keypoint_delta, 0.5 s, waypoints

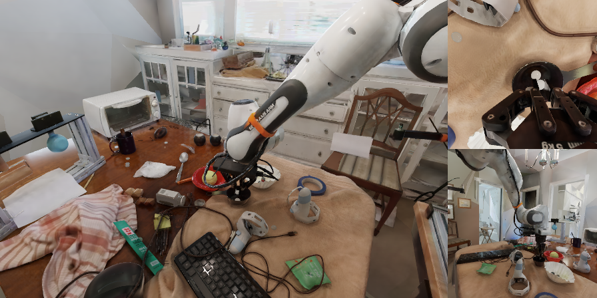R 52 557 610, -1 100 -2, -94 0 35, 17. Camera 616, 0 52 85, 100 0 0

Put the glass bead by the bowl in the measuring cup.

R501513500486500509518500498
